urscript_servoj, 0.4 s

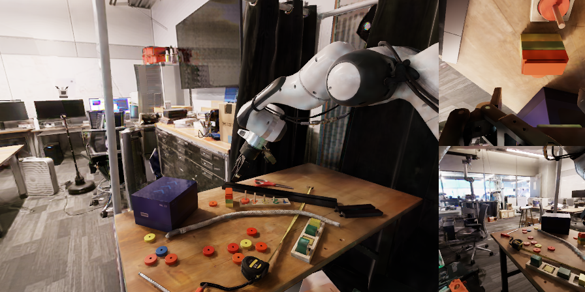R joints -12 36 -9 -90 45 131 -92, 736 -166 118, 36 35 -87, -69 72 1, 81. Camera 132 481 487, 71 -66 -25, -69 -72 -3
servoj([-0.2056, 0.6270, -0.1593, -1.5686, 0.7902, 2.2833, -1.5988])
rq_move(1)

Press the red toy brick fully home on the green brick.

servoj([-0.2207, 0.5718, -0.1353, -1.6479, 0.8308, 2.3033, -1.6636])
rq_move(0)
